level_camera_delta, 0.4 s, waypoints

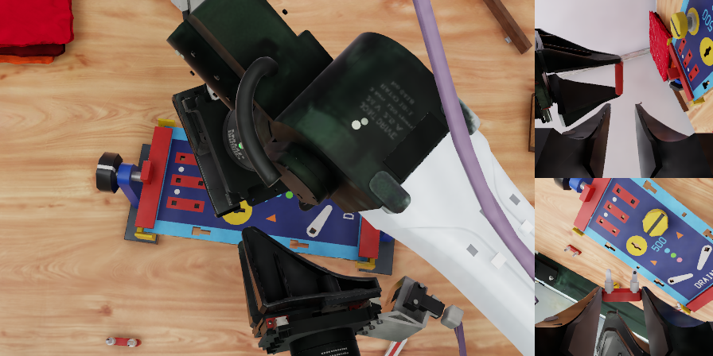R -30 515 127, -37 91 21, 87 25 43, 41. L -10 524 66, -22 20 96, -17 96 -23, 25. Camera 755, 0 97 24, 100 0 0

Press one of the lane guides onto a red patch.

R501501501500501499459 L498499499500500500499
